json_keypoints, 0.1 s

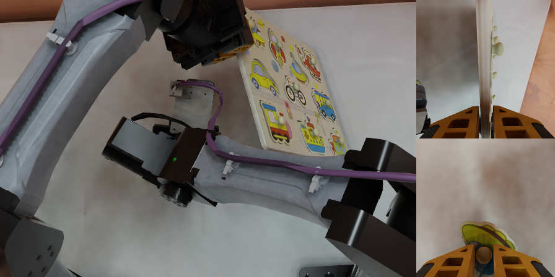R 257 24 61, 63 -11 -77, -17 -99 0, 11. L 305 -40 241, 11 -54 -84, 15 -82 55, 7. Camera -5 15 810, 31 -2 -95, -6 -100 0
{"right": {"points": [181.4, 36.5, 153.3, 259.3, 38.9, 60.8, 254.0, 8.3, 60.7]}, "left": {"points": [292.4, 24.8, 341.4, 307.1, -50.8, 248.4, 303.1, -28.6, 233.6]}}

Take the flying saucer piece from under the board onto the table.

{"right": {"points": [141.2, 12.8, 161.6, 218.8, 15.5, 69.2, 215.3, -10.7, 69.3]}, "left": {"points": [292.3, 24.9, 341.5, 306.8, -48.4, 247.0, 303.6, -30.7, 235.2]}}
